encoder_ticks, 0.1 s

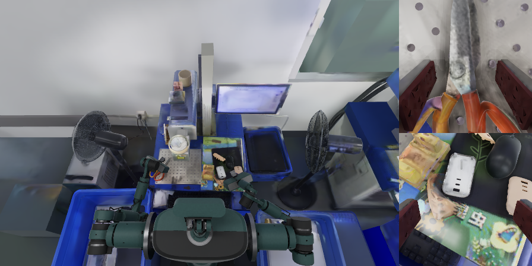R joints 115 -82 32 118 4 -92 -142, 382 -178 234, 56 26 -79, 42 -91 -1, 70. L joints -100 -104 107 -101 3 90 17, 502 268 136, 35 -23 -91, -55 -83 0, 44. Camera -126 -17 1490, 55 2 -83, 1 -100 -2
3355,1118,2417,3387,2091,999,433,70,913,869,3270,899,2085,3077,2237,44

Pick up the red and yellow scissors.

3355,1118,2417,3387,2091,999,433,70,913,869,3270,899,2085,3077,2237,37
